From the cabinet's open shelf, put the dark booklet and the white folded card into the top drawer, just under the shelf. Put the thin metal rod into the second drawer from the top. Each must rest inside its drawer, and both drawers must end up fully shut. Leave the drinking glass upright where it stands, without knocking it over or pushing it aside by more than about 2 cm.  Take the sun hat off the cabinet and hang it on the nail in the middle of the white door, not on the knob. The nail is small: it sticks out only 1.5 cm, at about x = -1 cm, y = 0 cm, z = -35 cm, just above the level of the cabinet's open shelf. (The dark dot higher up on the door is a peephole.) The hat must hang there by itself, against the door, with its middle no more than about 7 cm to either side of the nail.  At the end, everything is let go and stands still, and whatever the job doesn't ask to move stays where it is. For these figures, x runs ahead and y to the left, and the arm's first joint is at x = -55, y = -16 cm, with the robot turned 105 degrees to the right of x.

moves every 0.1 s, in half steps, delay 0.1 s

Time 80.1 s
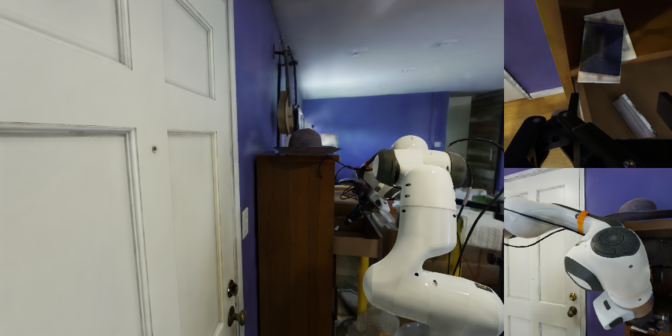C508 R615613545441574532546499589076e614527419

R473494490496506500500
R472494498
R472492500
R472492502
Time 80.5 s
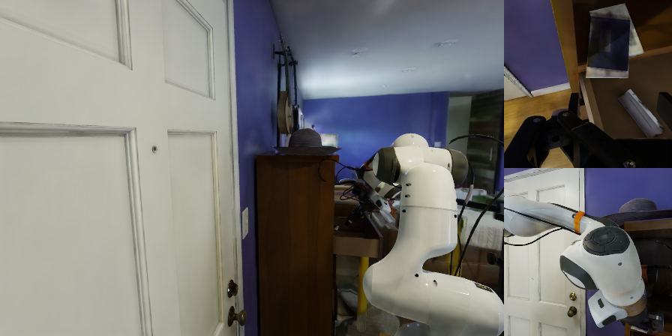C508 R614613544441575532547500588076e613525417

R474492502
R482494500
R490496501
hold
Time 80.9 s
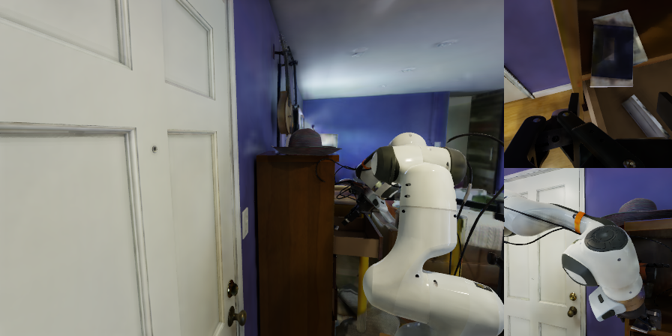C508 R611613544442575532548500588076e612525416

hold
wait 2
R489518509
R479536516
R470552522
